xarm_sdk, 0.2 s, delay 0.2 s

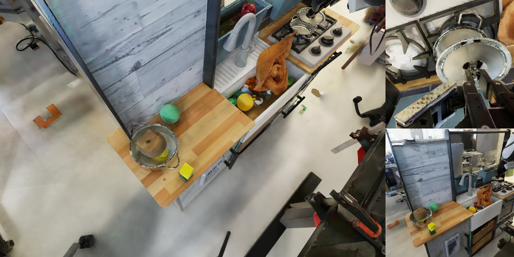R 736 -373 139, 37 -12 -92, 30 95 0, 15. Camera 508 423 616, 33 -30 -90, -67 -74 0
arm.set_servo_cartesian([735.6, -372.9, 138.5, -179.8, 22.9, 162.7])
arm.set_gripper_position(145)

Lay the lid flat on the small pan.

arm.set_servo_cartesian([750.9, -385.4, 104.7, -179.9, 23.8, 163.4])
arm.set_gripper_position(2)
